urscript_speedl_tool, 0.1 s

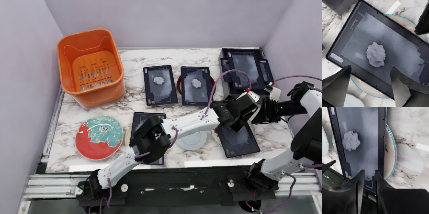R 417 762 363, -53 80 28, 85 51 16, 18. L 305 750 369, 51 71 49, 70 -1 -72, 65. Camera 851, 0 87 49, 100 0 0

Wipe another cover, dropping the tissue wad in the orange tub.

speedl(in_tool([-0.027, 0.030, 0.053, 0.00, 0.00, 0.00]), a=5) # right
rq_move(201) # right
speedl(in_tool([-0.016, 0.016, 0.075, 0.00, 0.00, 0.00]), a=5) # left
rq_move(65) # left
